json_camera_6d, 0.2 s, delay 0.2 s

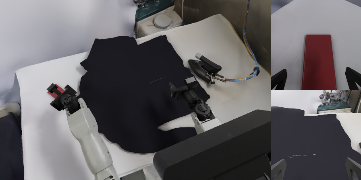R 226 -44 913, -33 -69 64, 94 -31 15, 89. L -423 31 982, -64 -20 74, 58 -75 31, 89. Camera 992, 0 -37 -93
{"right": {"position": [0.226, -0.044, 0.913], "rotation": [-0.097, -0.647, -0.756, 0.937, -0.315, 0.149], "gripper": 0.089}, "left": {"position": [-0.423, 0.031, 0.982], "rotation": [-0.498, -0.626, -0.600, 0.580, -0.755, 0.306], "gripper": 0.089}}

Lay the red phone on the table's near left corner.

{"right": {"position": [0.226, -0.044, 0.913], "rotation": [-0.097, -0.647, -0.756, 0.938, -0.314, 0.148], "gripper": 0.089}, "left": {"position": [-0.424, 0.028, 0.992], "rotation": [-0.497, -0.622, -0.605, 0.580, -0.757, 0.302], "gripper": 0.089}}
